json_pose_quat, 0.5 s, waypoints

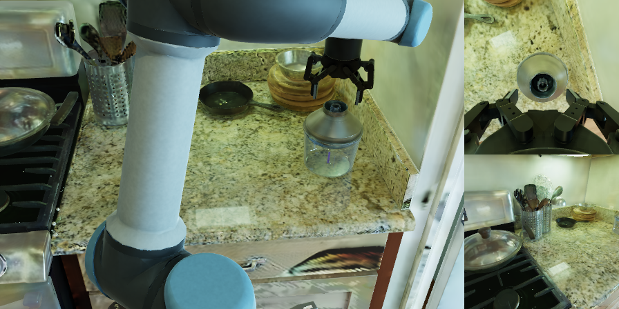R 539 -285 191, 0 0 -100, -34 -94 0, 85. Camera -421 -6 763, 80 -4 -60, -5 -100 0
{"arm": {"position": [0.539, -0.285, 0.191], "rotation": [0.002, 0.985, -0.174, 0.002], "gripper": 0.085}}

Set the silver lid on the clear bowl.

{"arm": {"position": [0.529, -0.279, 0.227]}}
